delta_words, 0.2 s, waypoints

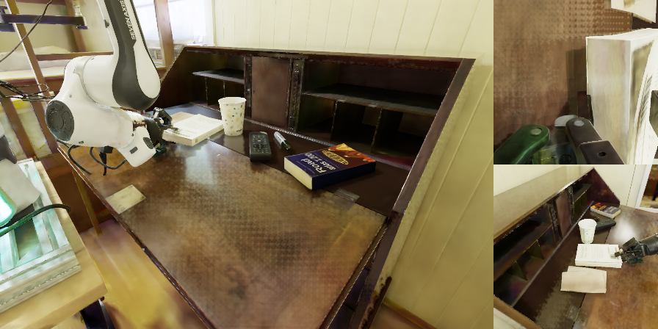R -232 276 703, 27 42 86, 21 -90 37, 39. Camera 286, 0 48 88, 100 0 0

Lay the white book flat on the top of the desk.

R right 2 up 2 tipright 1 close 39
